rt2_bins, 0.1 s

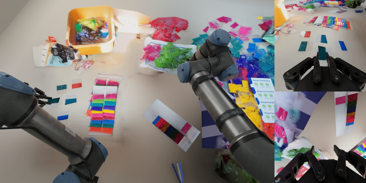R 650 -84 180, 4 21 -98, -78 61 10, 72. L 388 655 28, 31 -69 -65, -91 -41 0, 28. Camera 62 44 996, 46 11 -88, 23 -97 0

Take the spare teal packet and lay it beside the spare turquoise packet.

0 148 80 97 118 134 94 46 128 128 128 128 128 128 254
